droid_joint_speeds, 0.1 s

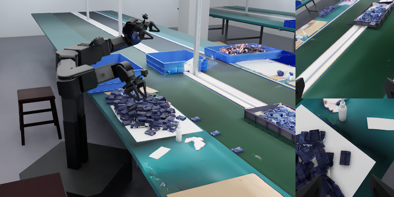R joints -83 56 80 -117 -67 -70 74, 483 -307 182, 61 -14 -78, -19 -98 3, 60. L joints 99 -76 -58 142 67 45 -81, 340 302 389, 94 0 -34, -10 -95 -30, 99. Camera 1035 -1729 733, -32 88 -34, 94 34 0

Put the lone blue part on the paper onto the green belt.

[0.28, -0.20, -0.03, 0.48, -0.34, -0.03, -0.36, 0.47, 0.00, 0.00, 0.00, 0.00, 0.00, 0.00, 0.00, 0.01]
